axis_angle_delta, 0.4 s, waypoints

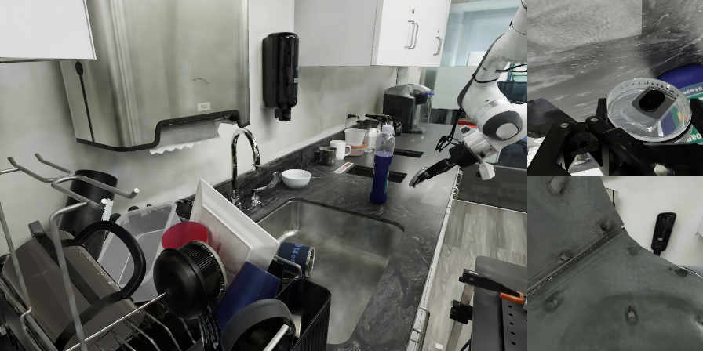R 555 360 86, -3 71 -70, -97 15 19, 79. Camera -572 251 447, 77 54 -33, 57 -82 -1

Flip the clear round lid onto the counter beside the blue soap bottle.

position: 0.7 1.0 -0.3; rotation: 0.85 -0.05 0.53 2.7; gripper: 3.8
